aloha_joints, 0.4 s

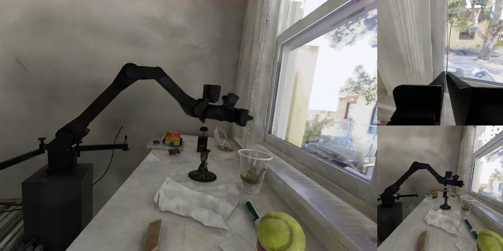R joints 6 130 92 34 10 1, 657 40 194, 99 -7 -7, -7 -100 -1, 2. Camera 217 -619 248, 27 95 -14, 96 -26 8
[0.108, 2.268, 1.608, 0.587, 0.176, 0.022, 0.02]

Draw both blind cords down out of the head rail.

[0.110, 2.289, 1.602, 0.565, 0.178, 0.023, 0.31]
